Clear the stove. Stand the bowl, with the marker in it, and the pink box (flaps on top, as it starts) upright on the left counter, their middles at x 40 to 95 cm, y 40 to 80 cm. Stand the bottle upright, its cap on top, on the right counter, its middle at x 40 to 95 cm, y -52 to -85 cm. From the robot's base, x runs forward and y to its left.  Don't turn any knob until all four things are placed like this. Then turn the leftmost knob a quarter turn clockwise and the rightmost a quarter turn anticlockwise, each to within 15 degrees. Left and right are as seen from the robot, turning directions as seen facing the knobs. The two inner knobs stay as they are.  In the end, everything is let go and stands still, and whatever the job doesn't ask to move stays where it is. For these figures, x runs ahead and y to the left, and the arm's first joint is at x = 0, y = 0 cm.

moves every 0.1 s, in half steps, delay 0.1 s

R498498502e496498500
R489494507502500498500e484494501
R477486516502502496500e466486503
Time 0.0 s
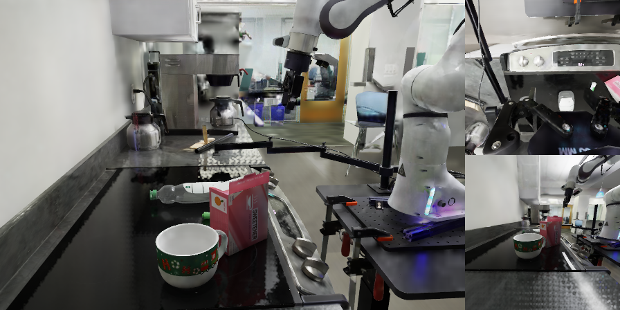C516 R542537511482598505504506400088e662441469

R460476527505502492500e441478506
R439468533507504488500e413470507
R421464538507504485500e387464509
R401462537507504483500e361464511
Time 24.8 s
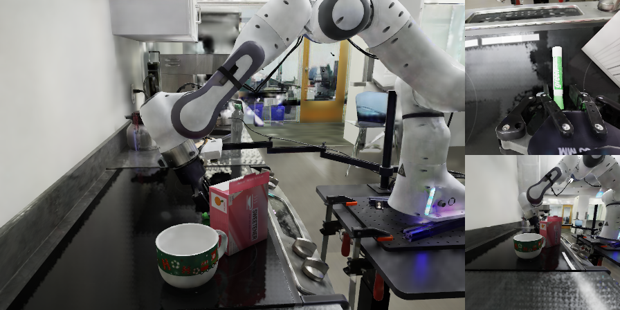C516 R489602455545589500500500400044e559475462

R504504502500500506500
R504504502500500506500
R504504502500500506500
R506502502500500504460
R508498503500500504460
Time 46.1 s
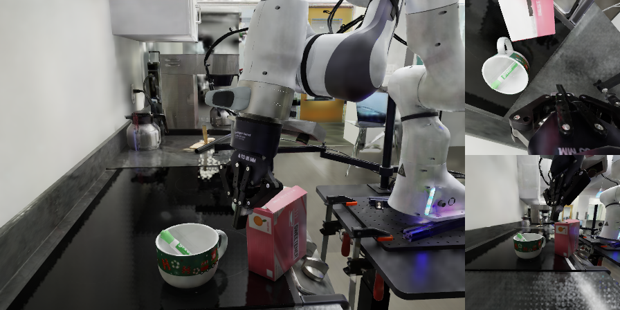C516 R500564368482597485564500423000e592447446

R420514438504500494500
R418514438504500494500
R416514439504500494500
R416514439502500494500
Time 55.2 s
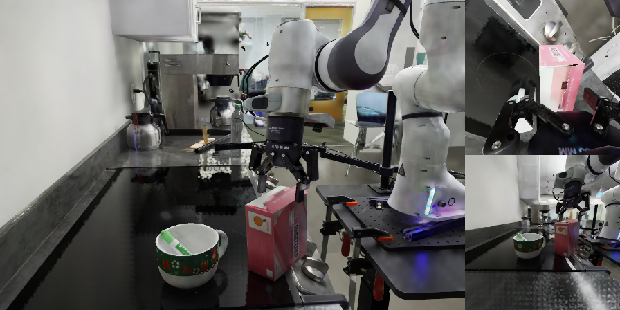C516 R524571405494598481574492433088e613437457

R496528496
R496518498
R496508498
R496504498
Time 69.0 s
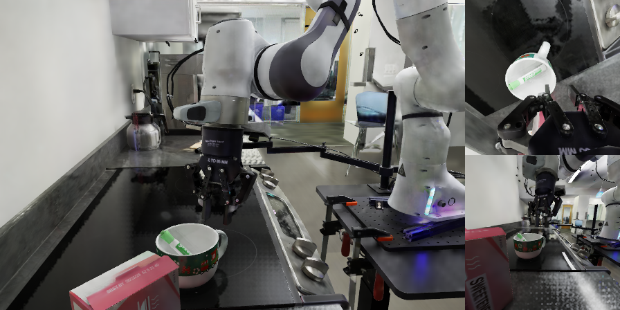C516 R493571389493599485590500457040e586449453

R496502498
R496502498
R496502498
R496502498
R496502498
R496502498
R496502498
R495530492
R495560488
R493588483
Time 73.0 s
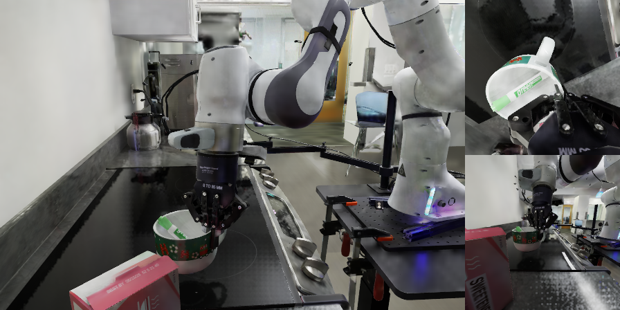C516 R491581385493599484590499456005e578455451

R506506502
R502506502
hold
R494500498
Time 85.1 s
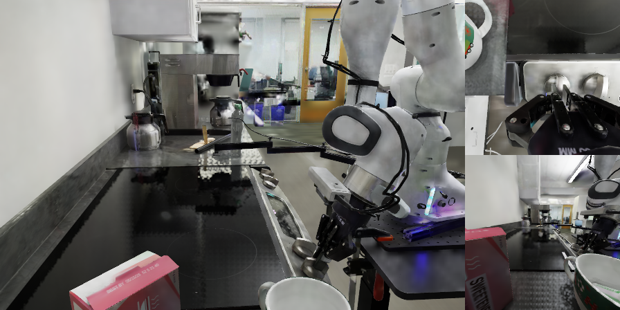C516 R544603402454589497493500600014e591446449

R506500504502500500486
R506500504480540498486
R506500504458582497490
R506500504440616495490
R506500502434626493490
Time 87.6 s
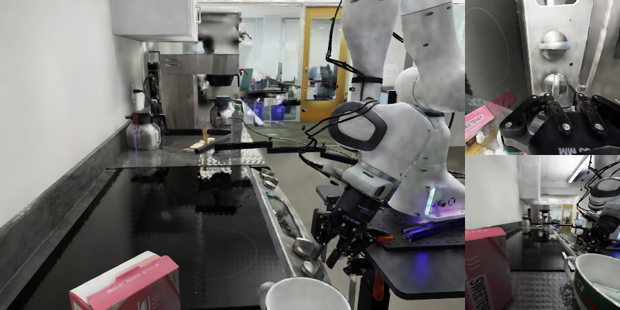C516 R548599402454589496589546501034e596443454

R536420507
R523438508
R514458505
R508476501
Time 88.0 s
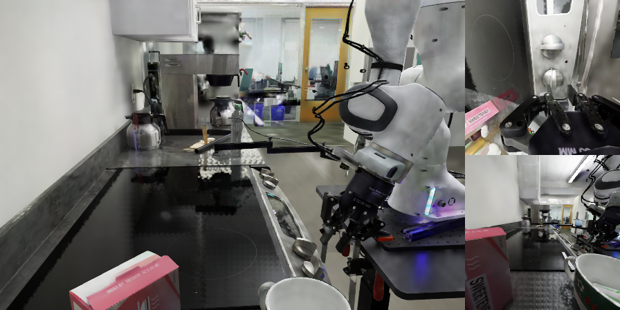C516 R551591403453588497588547501034e607439454

R506488496
R507494490
R507496488
R503496490
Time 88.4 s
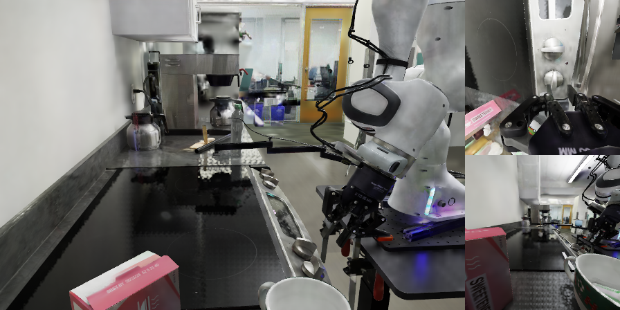C516 R552590403453588497588547502034e611437454

R501496492
R498496496
R498498498
hold
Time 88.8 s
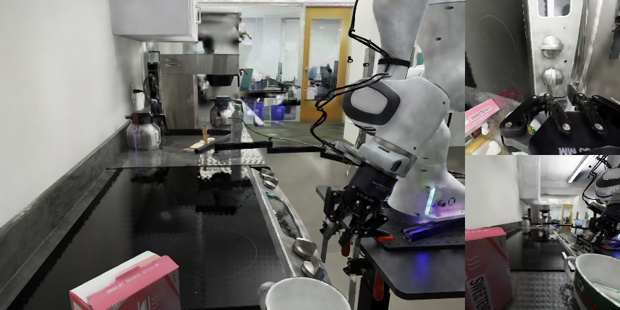C516 R553589402454589496589546502034e611437454

hold
hold
R492500503498504498500e494502502
R475500514494510496500e483502507
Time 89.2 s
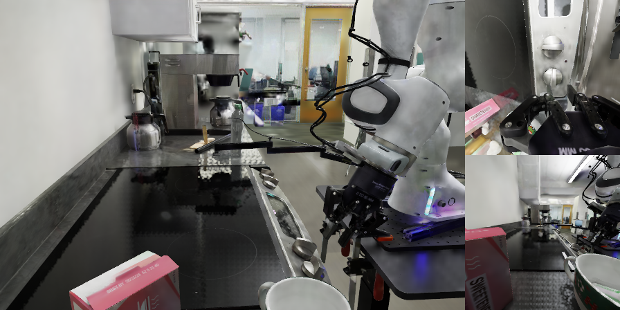C516 R552589403454589496589546502034e611437454

R445500532489522491500e467506518
R411500559483534489500e447510532
R381504593475548484500e428516549
R362510630467558481500e411522567
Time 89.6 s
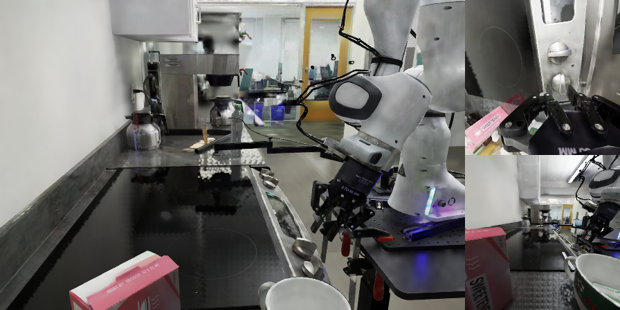C516 R542587410456590497589543486034e609438458

R353516669461566481500e399530591
R353524713459572481500e395538612
R366530755455576485500e401546635
R414532686467554487500e422540606
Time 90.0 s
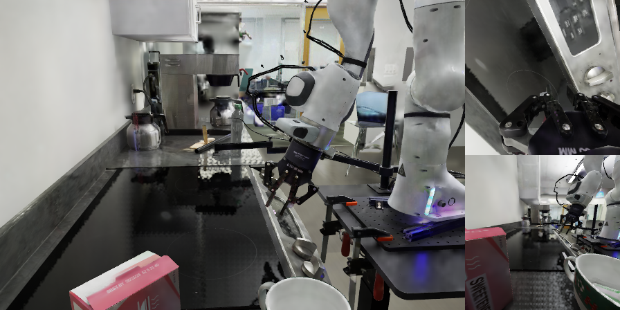C516 R520585440460592496579532448034e601440469

R436536710465556491500e437546620
R458536735464562493500e456550631
R482532789462572497500e477554649
R497532726470554498500e483546621
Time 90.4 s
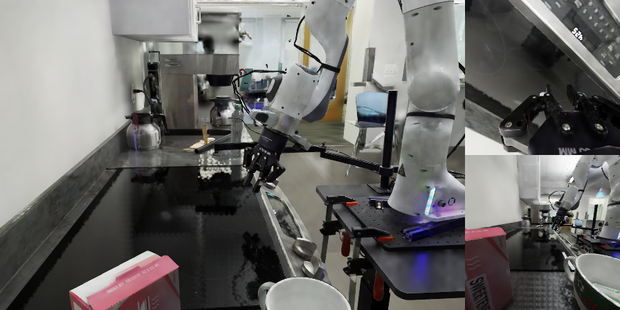C516 R511585477459591494559521422034e597444485

R530538735470552498500e498550628
R557542731470554500500e510554627
R582540745472558502500e526556628
R606542741472556502500e541556625
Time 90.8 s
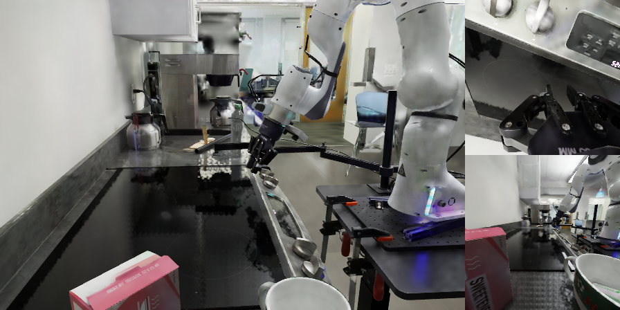C516 R517586516456590495533511406034e600449501

R617544705476548502500e544554614
R605544652478538500500e539550593
R569542592484526499500e523540568
R533538539488514497500e507532545
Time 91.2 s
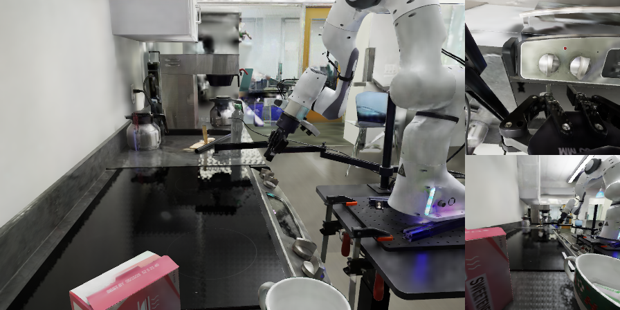C516 R535588545453588498511503401034e606453512

R508532507490506497500
R499530492492502497500
R499528490494502496500
R503528492494502496500
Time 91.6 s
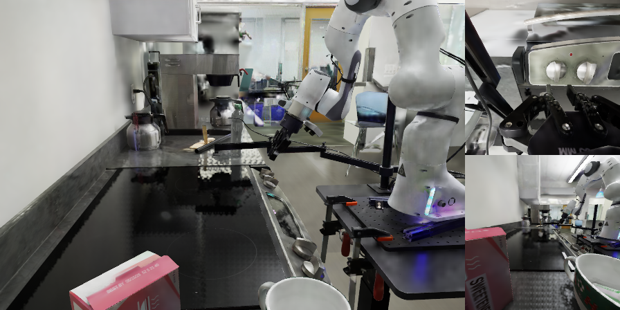C516 R535588547452588498509502400034e608454515

R505528492494502496500
R504526496496502496500
R502522500
R502514504
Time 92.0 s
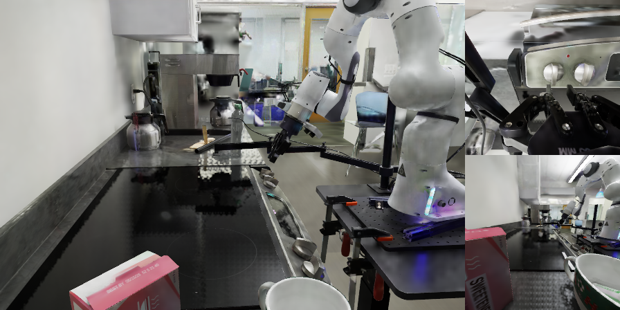C516 R535591545453588495509499400034e607455516

R502506506
R504500506
R504496504
R504496502
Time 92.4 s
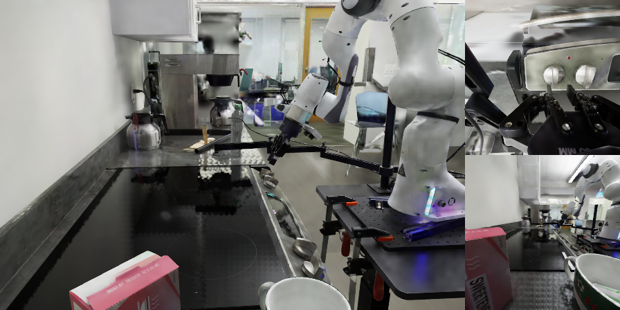C516 R535592546454589495508499400034e607457518

R502496500
R502496498
R502496498
R502496498
R504496498
R504496498
R504496498
R504496498
R504498498
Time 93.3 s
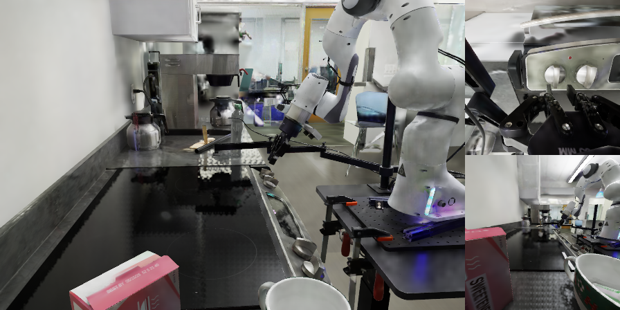C516 R535592546454589496508500400034e607456517

R504498498
hold
hold
hold
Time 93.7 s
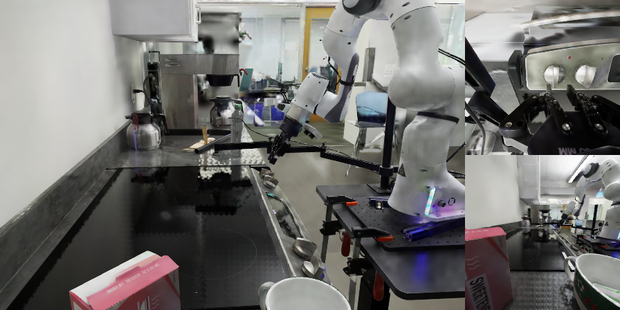C516 R536592546454589496508500400034e607456517

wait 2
R498516500
R496530500
R492544499
R486552497
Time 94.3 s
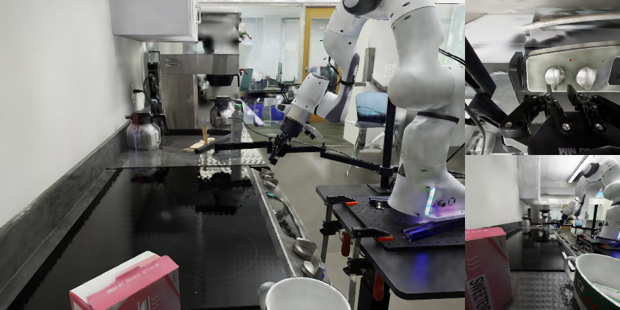C516 R537593546455589498508502400034e608457518

R476558494494500504500
R470560494494500504500
R470548494494500504500e508546551
R470536498496500506500e509540543
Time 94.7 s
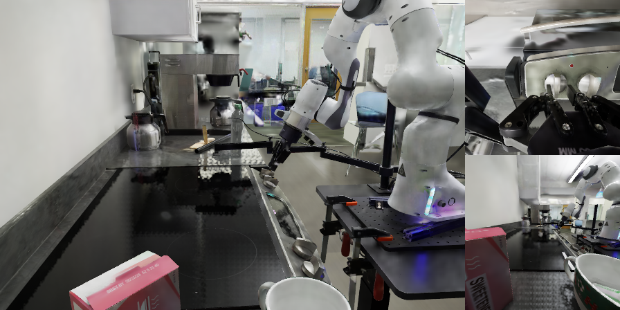C516 R536600545456590497508501400034e609459521

R474522502496500506466
R477516506496500506466
R477512506496500506470e502524524
R478512504496500506480e504524524
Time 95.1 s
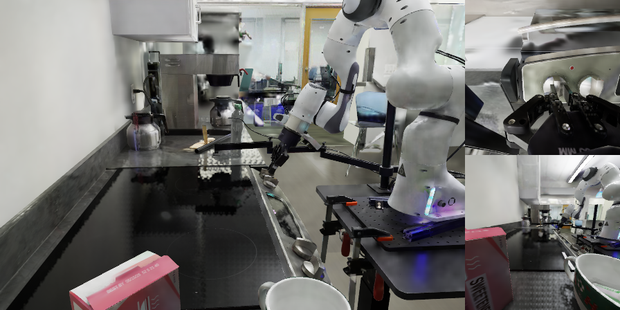C516 R535601546456590498508501400013e610461524

R478512496496498506487
R478512496496500506487
R478512496516458505487
R478512496538416505490
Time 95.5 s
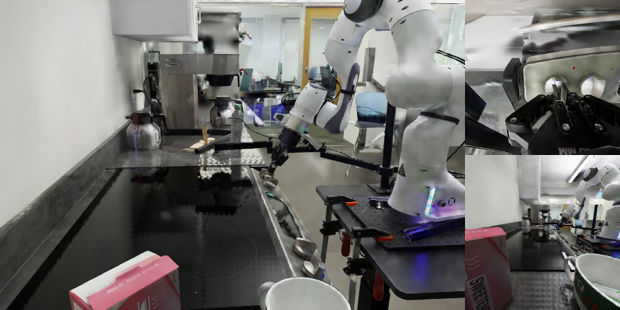C516 R535601546455589497511503401013e611462525

R478512496556384506490
R478512496564370507490
R478512494566364507490
R479514492566362507490
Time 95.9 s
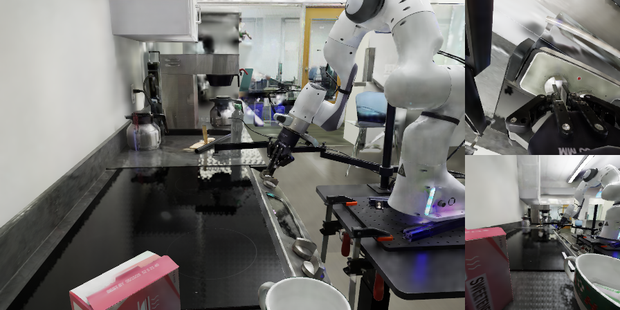C516 R535601547455589498565531431013e613463527

R481514491562372507490
R483514489556382506490
R485516487540416505490
R485516487524444504490
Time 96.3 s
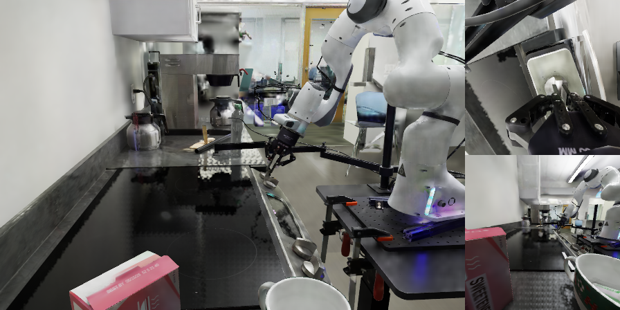C516 R534601547455589498589545491013e614464528

R487516487512468503490
R487518487506480502490
R489518487502486502490
R489518487500490502490
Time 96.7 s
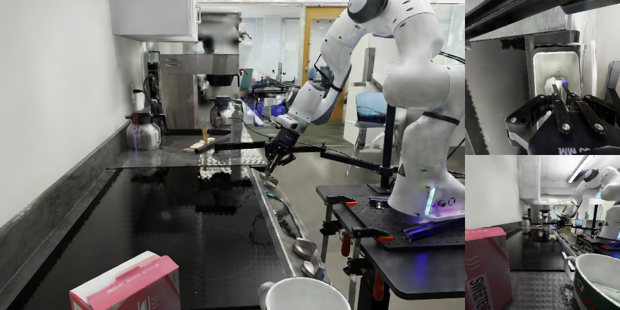C516 R534601547455589498589545506013e614465528

R489518487498494502521
R489518487498496502521
R489516487496496502521
R493512491498498502511
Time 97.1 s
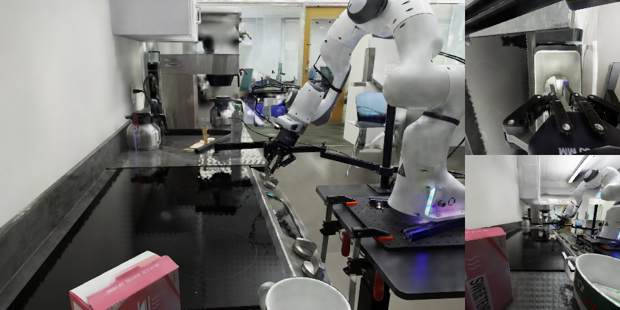C516 R533602545454589497589546507032e615466529

R508482503
R521450510
R530424506502500500540e512436449
R536404499502500498540e511420433
